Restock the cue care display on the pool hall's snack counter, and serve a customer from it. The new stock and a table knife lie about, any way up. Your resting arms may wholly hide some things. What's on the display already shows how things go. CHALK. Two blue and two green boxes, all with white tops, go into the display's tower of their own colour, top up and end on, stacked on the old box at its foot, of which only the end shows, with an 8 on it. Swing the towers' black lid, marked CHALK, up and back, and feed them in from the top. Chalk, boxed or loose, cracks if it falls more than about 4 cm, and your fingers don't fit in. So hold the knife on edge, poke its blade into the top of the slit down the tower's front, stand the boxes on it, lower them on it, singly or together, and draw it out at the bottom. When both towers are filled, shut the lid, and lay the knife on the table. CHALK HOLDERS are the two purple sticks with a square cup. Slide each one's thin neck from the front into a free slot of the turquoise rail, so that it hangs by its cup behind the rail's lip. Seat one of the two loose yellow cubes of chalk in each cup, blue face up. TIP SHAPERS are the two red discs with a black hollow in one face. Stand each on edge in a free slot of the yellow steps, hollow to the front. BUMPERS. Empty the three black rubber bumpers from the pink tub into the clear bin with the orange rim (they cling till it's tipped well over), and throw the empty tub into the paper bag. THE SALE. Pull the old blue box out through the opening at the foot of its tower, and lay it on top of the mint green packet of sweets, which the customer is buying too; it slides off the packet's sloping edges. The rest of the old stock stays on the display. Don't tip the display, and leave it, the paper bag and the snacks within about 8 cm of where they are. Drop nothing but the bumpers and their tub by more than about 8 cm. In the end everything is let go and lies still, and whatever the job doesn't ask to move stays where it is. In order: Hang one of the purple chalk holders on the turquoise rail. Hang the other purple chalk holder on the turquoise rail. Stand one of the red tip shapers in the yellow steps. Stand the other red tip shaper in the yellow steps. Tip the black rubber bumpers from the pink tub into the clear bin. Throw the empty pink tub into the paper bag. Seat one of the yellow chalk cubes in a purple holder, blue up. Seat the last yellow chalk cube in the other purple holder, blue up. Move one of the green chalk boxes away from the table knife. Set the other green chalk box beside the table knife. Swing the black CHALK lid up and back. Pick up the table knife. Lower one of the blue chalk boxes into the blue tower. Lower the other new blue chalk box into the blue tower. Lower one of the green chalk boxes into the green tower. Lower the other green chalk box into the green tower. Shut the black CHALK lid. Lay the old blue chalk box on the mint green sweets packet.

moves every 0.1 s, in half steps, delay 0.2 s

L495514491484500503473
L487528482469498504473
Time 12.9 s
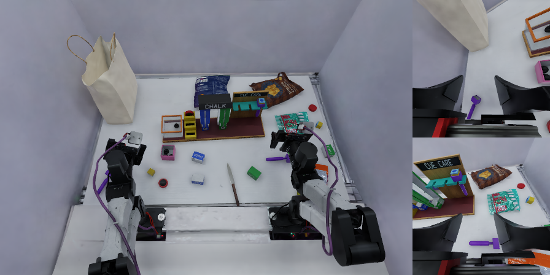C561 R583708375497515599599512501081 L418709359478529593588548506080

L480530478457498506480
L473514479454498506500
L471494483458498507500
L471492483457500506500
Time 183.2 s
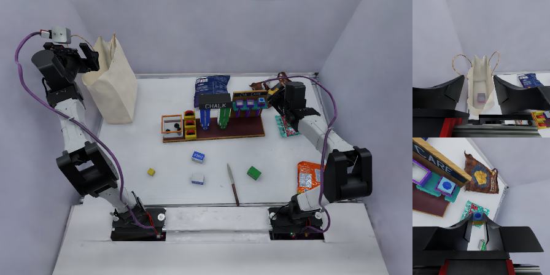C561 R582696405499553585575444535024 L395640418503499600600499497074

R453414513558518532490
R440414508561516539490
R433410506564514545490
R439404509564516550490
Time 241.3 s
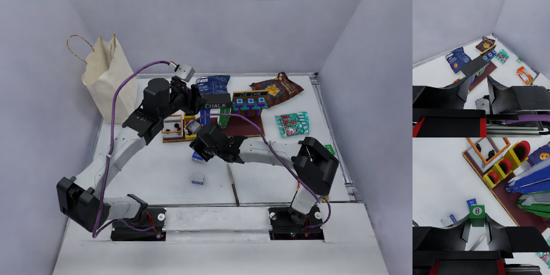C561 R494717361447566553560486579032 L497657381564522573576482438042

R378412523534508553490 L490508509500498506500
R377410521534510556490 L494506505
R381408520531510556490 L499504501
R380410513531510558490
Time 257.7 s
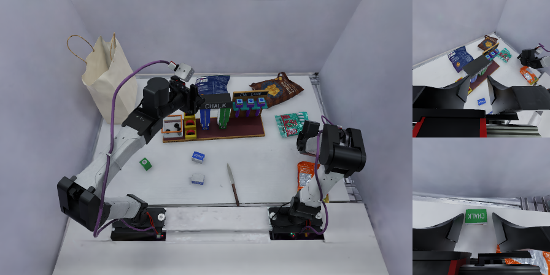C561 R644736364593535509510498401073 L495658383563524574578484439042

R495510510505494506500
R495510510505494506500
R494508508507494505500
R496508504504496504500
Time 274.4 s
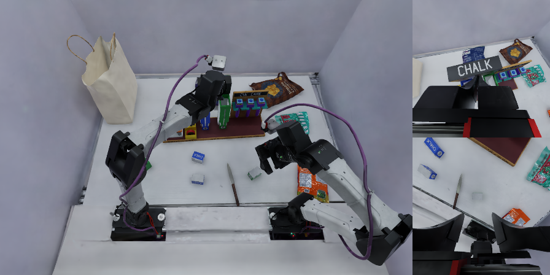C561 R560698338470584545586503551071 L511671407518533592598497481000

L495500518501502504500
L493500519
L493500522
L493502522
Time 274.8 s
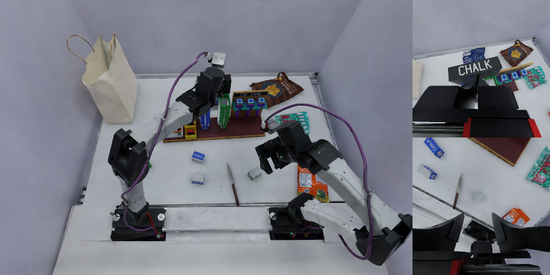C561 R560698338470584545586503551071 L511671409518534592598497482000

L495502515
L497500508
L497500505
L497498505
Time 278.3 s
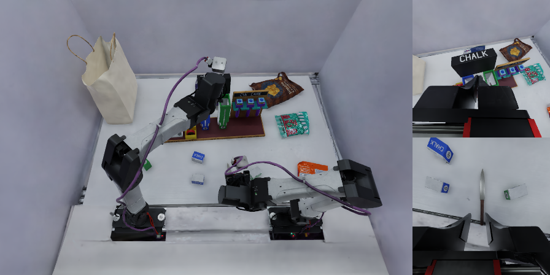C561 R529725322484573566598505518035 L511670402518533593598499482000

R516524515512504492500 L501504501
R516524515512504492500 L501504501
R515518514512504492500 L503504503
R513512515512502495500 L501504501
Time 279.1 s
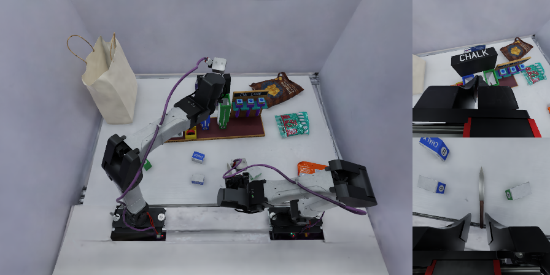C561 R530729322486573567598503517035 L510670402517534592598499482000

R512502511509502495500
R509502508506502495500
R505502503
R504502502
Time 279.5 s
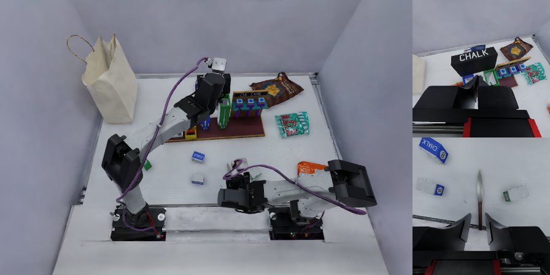C561 R531729323487570570599501516035 L510670402517534592598499482000

hold
L503502500
L503502500
hold
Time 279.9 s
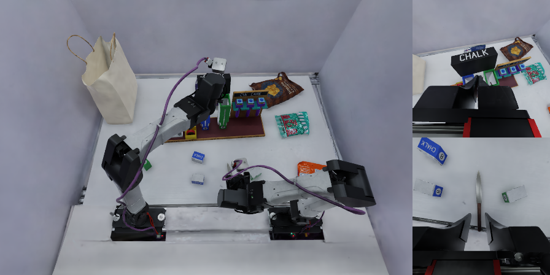C561 R531730324488570571599500516035 L511671402517534592598499482000

R496516504499500501500
R491528511498498504500
R486536515500498506500
R482526513498498507500
R481518514498500507500
R484516512498500507500
R491520511
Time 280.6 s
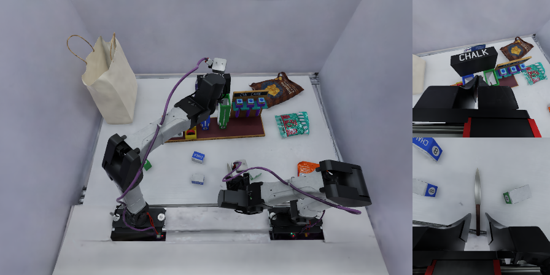C561 R531734325488569571599500517035 L511671402517534592598499482000

R495520510
R495516510496500501500
R495516510
R498518507496500498500
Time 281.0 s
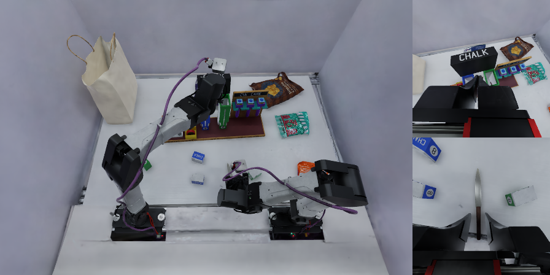C561 R531737326488569572599501516035 L511671402517534592598499482000

R498516504
R496510501
R494504502
R494502502
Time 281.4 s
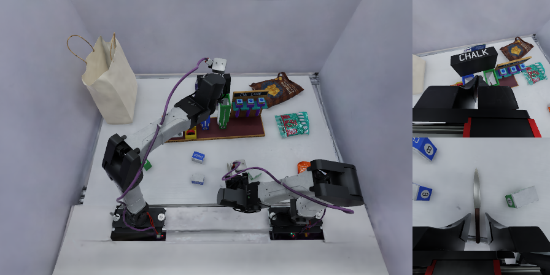C561 R532739327489569572599499516035 L511671402517534592598499482000

R494502502
R496502501
R494502500
R495502497
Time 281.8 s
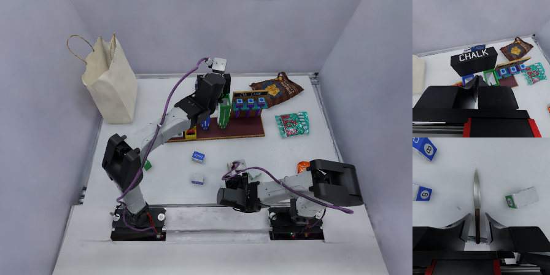C561 R531739327489569572599499516035 L511671402517534592598499482000

R497502497
hold
hold
hold
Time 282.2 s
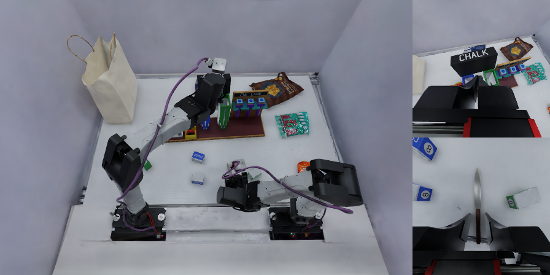C561 R531739327488570570599500516035 L511671402517534592598499482000

hold
R500500500500500500465
R500500500500500500465
R500500500500500500478
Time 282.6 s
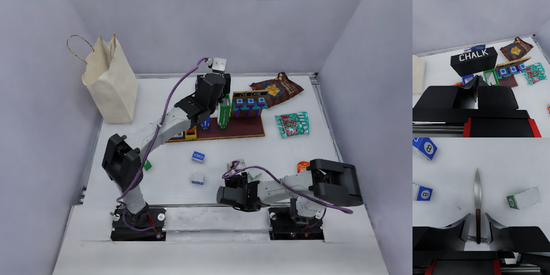C561 R531739327488570570599500517023 L511671402517534592598499482000

R500500500500500500489
R500500500500500500489
R500500500500500500489
R494490500500500503490 L480510480491504505500
R490482501 L461522459483508507500
R486474502500500506490 L444532443475510511500
R480464502500500508490 L428520428474510510500
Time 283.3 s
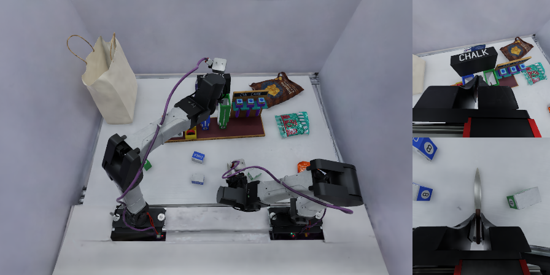C561 R531739327488570570599500517012 L510673401518536591598500480000

R474454504502500511490 L418504426477508507500
R470448505502500511490 L419502427478506506500
R474450504502500511490 L421506426478506506500
R479456503500502508490 L422512425477506504500
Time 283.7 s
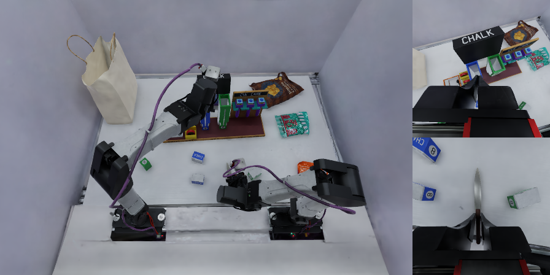C561 R529736327486570570599503517012 L501675391521546586597501476000

R486464502500502506490 L438516440480504504500
R480458504496504514490 L445510447484502503500
R473450505496508522490 L452506455486500502500
R464436513492512536490 L460510464489500502500
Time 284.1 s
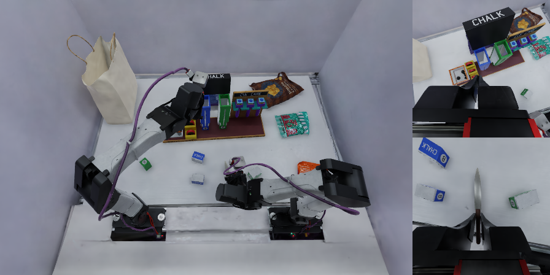C561 R528733327484570569598505517012 L493675383523552582596500473000

R455426519490516546490 L465506472491498502500
R450422525491518553490 L476502482493498501500
R443420526491518559490 L482504486493498501500
R449434524491516556490 L482504489494498502500
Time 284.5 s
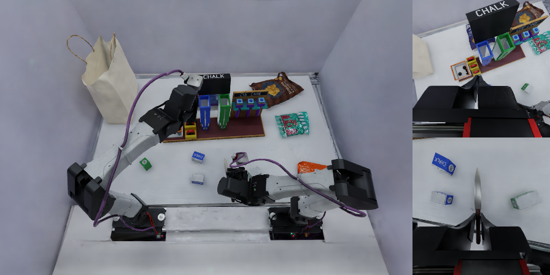C561 R526727330479570568597520509012 L489675380523555580596500472000

R456446523488514553490 L484502491
R472466520487514546490 L485500492
R485486516486512539490 L486498494
R482482516488510543490 L490496495
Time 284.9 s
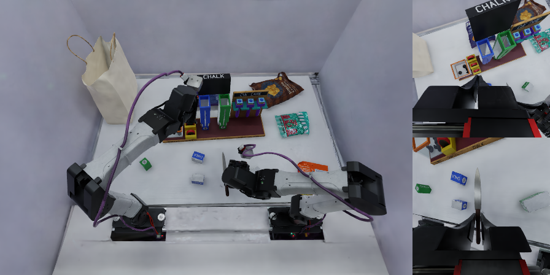C561 R521721334469568567591542500012 L488676379522557579596501472000

R469466522491510553490 L495496497
R455444527495510563490
R447430531499508568490
R446426532502506571490
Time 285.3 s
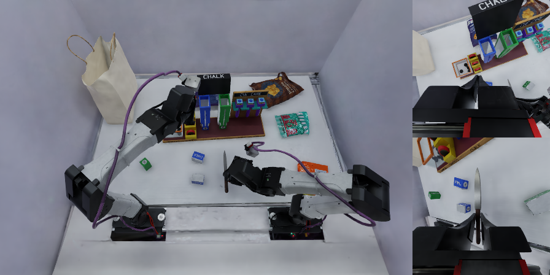C561 R522721337463566565583556491012 L487676378522557579596501473000

R444422534503504572490
R447418534506502573490
R446412535507500574490
R448408535510498574490
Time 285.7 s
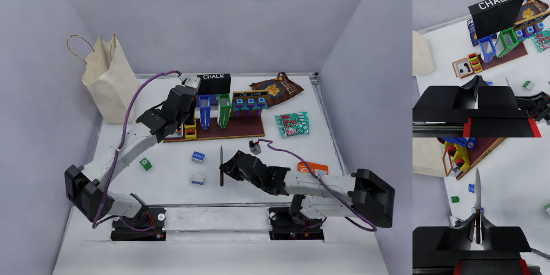C561 R517716341450555567565575486012 L487676378522557579596501473000

R451408535511496573490
R456414534513494569490
R460414533516494566490
R461412532519492563490
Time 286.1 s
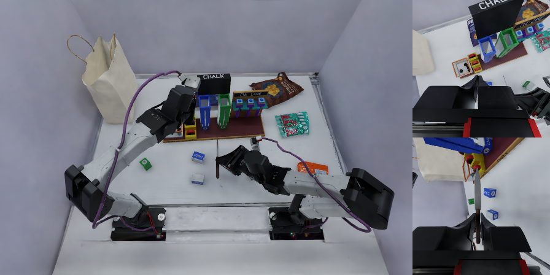C561 R513711347439539569542590486012 L487676378522557579596501473000

R464410529522490564490
R467412529522488561490
R471416531521488556490
R474426531520488549490
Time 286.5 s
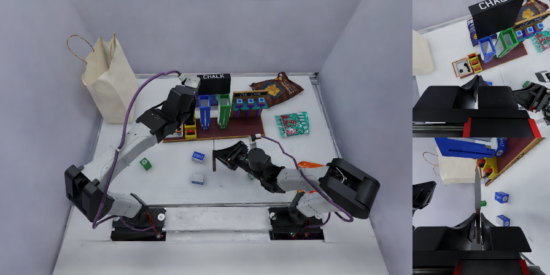C561 R510708352433526570525596489012 L487676378522557579596501473000

R476432530519488542490
R477436523518488535490
R479432521518490529490
R479428521520492528490
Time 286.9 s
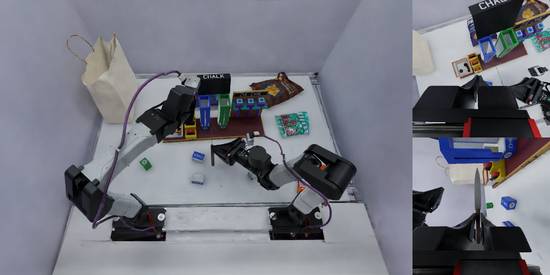C561 R509709358429515569512599491012 L487676378522557579596501473000

R480432523517494525490
R483444523514496519490
R483450523513496518490
R483450523513496518490
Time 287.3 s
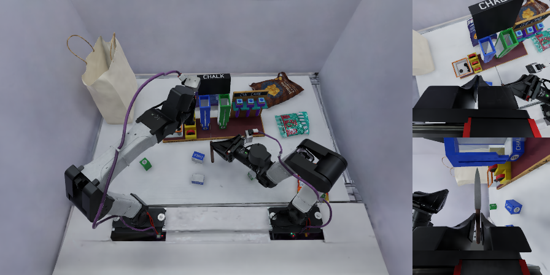C561 R508706361427509568507600494012 L487676378522557579596501473000

R483454520512496516490
R485454513510496515490
R487452509510496515490
R487452506512496513490
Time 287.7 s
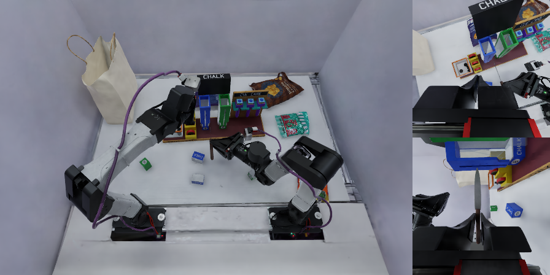C561 R508706363428508568506600494012 L487676378522557579596501473000

R487452506512496513490
R487452506512496513490
R487452506512496513490
R488456505511498512490
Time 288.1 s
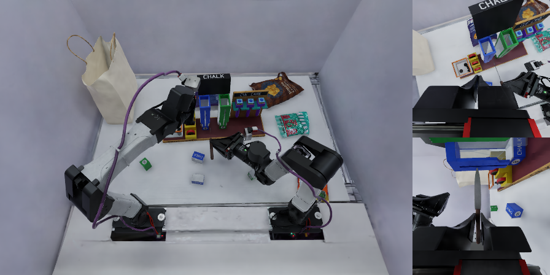C561 R508706363427508568505600494012 L487676378522557579596501473000

R494470502508498509490
R497484500502500506490
R499492499
hold
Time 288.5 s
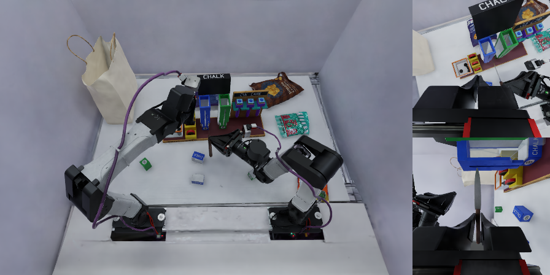C561 R506700364426501567500600499012 L487676378522557579596501473000

hold
hold
R494502500500500500490
R489500499500498500490
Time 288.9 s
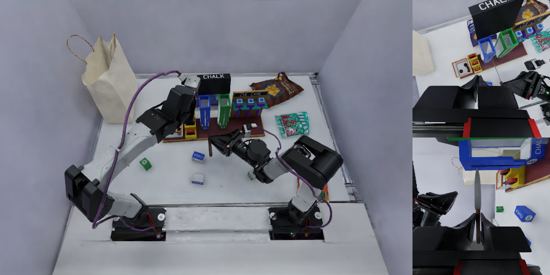C561 R506700364426500567499600499012 L487676378522557579596501473000

R490500501
R493504501
R496510498
R497514497
R497514497
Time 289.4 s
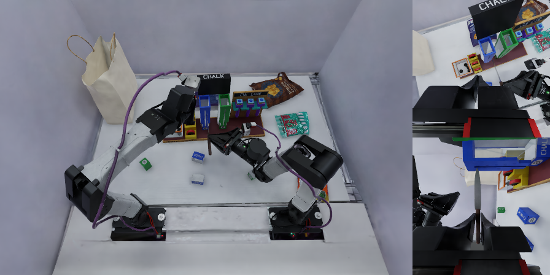C561 R505698365426499567498600500012 L487676378522557579596501473000

R497514497
R497512497
R497508497
R497504497
R499504496
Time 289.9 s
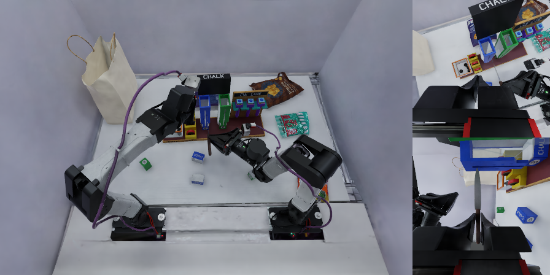C561 R505699365426500567499600499012 L487676378522557579596501473000

R500504497
hold
hold
hold
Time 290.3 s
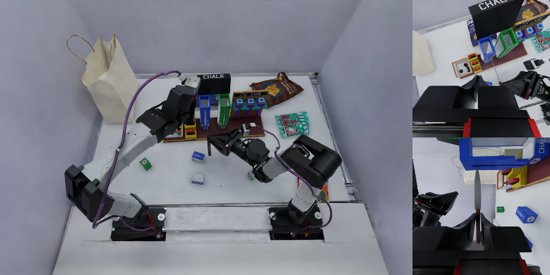C561 R505700365426500567499600499012 L487676378522557579596501473000

R498502504
R494502508
R489500512
R488498516
R488496519
R492498521501502499490
R495502518
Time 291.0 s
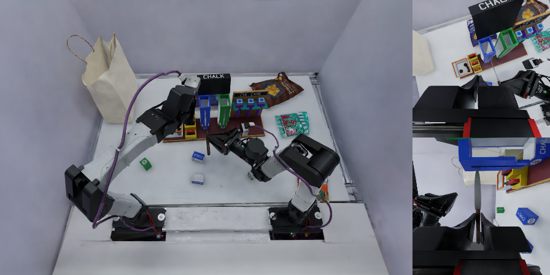C561 R504699366426499567498600499012 L487676378522557579596501473000

R498502515
R499500511
R500500508
R500500508
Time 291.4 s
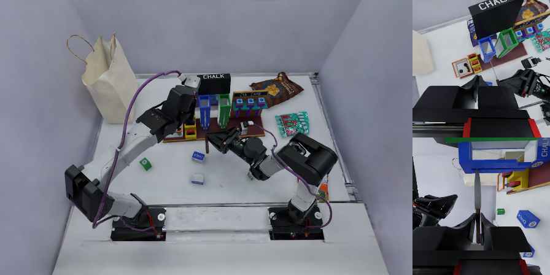C561 R503700367427499568498600499012 L487676378522557579596501473000

R500500508
R498500507
hold
hold
hold
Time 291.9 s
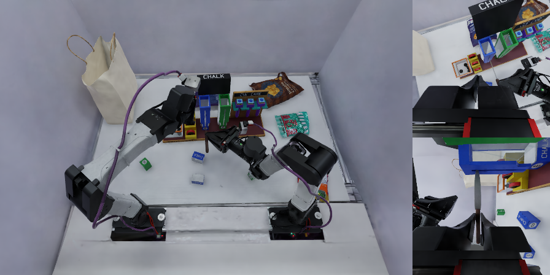C561 R503699368427500568499600499012 L487676378522557579596501473000

hold
R499500496
R499500496
hold
